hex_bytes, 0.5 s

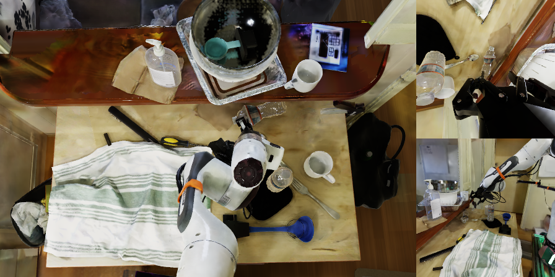R 127 1229 334, 10 84 53, -48 -42 77, 71. Camera 1445, 0 97 24, 100 0 0

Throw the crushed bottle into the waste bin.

96C730AA47756F99C2333
